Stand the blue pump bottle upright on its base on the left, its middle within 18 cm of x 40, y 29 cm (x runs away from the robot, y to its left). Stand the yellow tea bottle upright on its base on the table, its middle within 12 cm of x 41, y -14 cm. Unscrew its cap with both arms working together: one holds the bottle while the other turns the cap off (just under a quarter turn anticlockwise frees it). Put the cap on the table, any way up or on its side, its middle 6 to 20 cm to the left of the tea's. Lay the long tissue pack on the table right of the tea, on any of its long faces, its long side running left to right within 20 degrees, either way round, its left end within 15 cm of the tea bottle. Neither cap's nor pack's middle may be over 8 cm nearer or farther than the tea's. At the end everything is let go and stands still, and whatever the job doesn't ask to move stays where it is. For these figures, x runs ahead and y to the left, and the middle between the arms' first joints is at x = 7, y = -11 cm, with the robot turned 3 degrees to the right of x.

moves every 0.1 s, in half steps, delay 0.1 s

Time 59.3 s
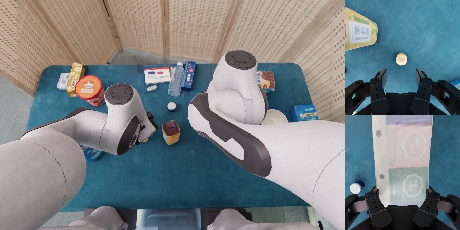C569 R536666309498600496547497412066e559542212 L468682299500600500423500436051e441542216

R528548466511538494490
R523562476508538493490
R520570486508536493490
R518578496506536493490
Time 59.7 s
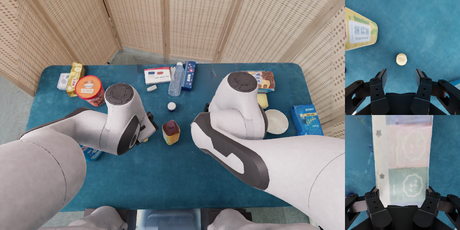C569 R539676301498600497529498404066e559542212 L468682299500600500423500436051e441542216

R515586505504534494490
R511590513505530496490
R507584519505526496490
R503566520503520497490
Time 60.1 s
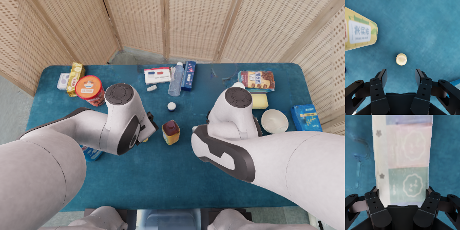C569 R541688299499600498514498401066e556543220 L468682299500600500423500436051e441542216

R499556522503516497490
R498544524504514499490
R497536527504510499490
R496530529504510500490
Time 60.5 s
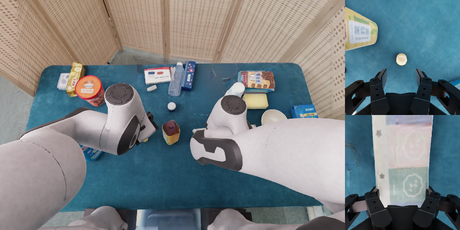C569 R542697298501600498507498400066e554545231 L468682299500600500423500436051e441542216

R494524530504508500490
R494520530504508500490
R494516530504506500490
R493516528504506500490
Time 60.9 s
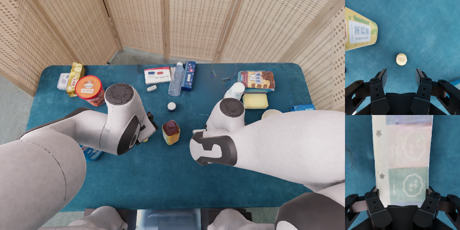C569 R543702298501600498504498400066e553547236 L468682299500600500423500436051e441542216

R491516529504504500490
R491512529504504500490
R491508527
R493506526
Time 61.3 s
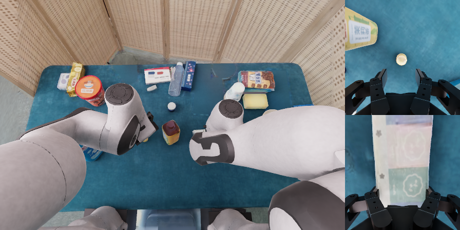C569 R543704299501600498503498400066e552548238 L468682299500600500423500436051e441542216

R492504524
R492504524
R492504524
R493504522
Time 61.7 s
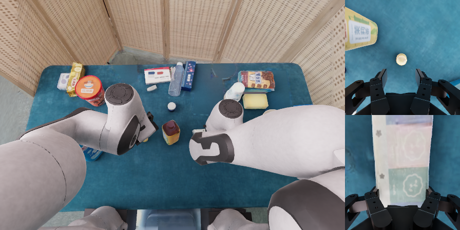C569 R542704299501600499503499400066e552548239 L468682299500600500423500436051e441542216

R496504517
R497504510
R500502504
hold
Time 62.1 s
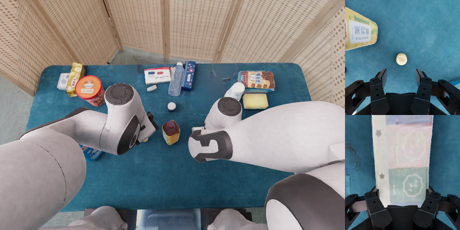C569 R542704302500600500502500400066e552548240 L468682299500600501423500436051e441542216

hold
hold
R501502497500500500519
R501502497500500500519
R501502497500500500519
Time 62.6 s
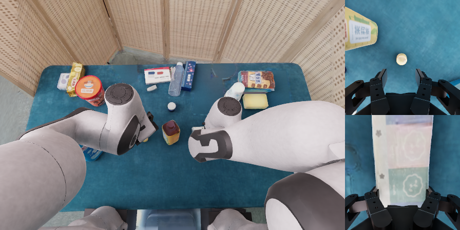C569 R541704302500600500502500400069e552549240 L468682299500600501423500436051e441542216

R501502497500500500513
R503498497
R502494499
R502492499
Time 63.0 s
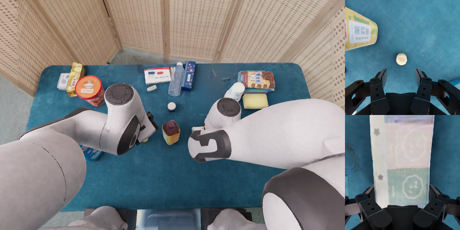C569 R541705302500600500502500400085e552549242 L468682299500600501423500436051e441542216

R500492500
R499492498
R499492498
R501492497
R501492497
R500494496
R502496493
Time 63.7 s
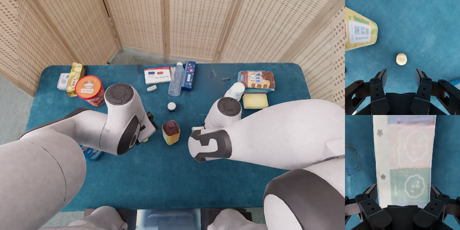C569 R541705303500600501502501400085e552549241 L468682299500600501423500436051e441542216

R501480491
R501462491
R502430493
R502404495
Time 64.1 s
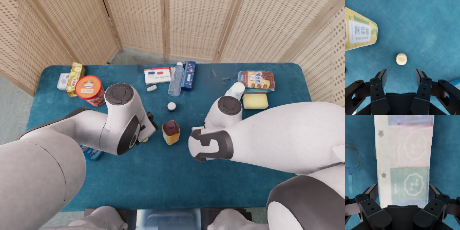C569 R541702302500600500502500400085e552548238 L468682299500600501423500436051e441542216

R502386495
R504378492
R505390490
R504408488
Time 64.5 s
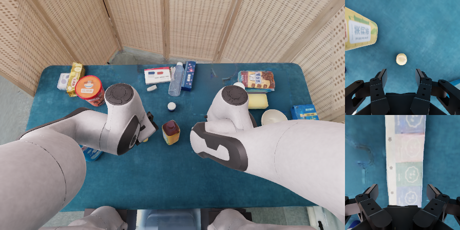C569 R541687303501600500502500400085e555543224 L468682299500600501423500436051e441542216

R502442489
R502472489
R500494489
R501506491
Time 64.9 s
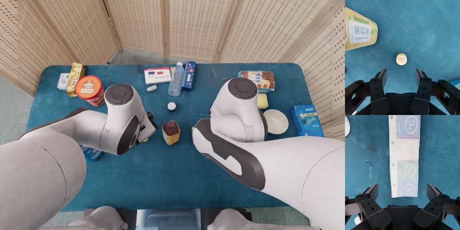C569 R542677303500600501502501400085e558542212 L468682299500600501423500436051e441542216

R500508494
R500506496
R499504498
hold
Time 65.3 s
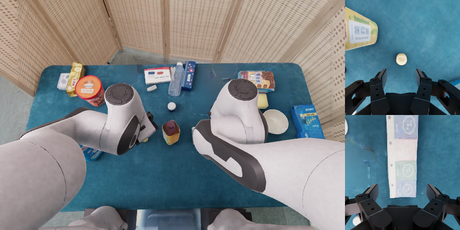C569 R542678302500600500502500400085e558542212 L468682299500600501423500436051e441542216

hold
hold
hold
hold
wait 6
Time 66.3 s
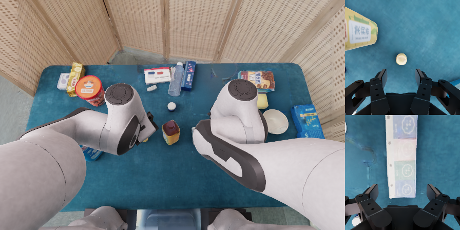C569 R542678301500600500502500400085e558542212 L468682299500600501423500436051e441542216

hold
hold
hold
hold
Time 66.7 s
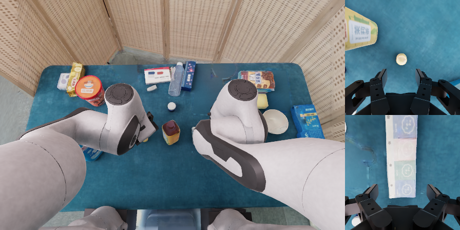C569 R542678301500600500502500400085e558542212 L468682299500600501423500436051e441542216

hold
hold
hold
hold
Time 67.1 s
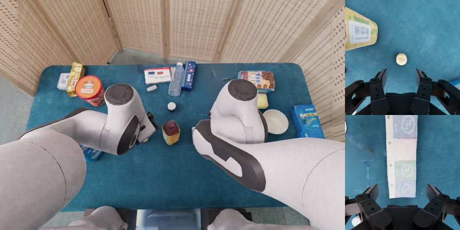C569 R542678301500600500502500400085e558542212 L468682299500600501423500436051e441542216

hold
hold
hold
hold
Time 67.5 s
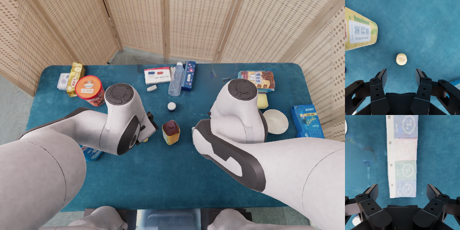C569 R542678302500600500502500400085e558542212 L468682299500600501423500436051e441542216

done
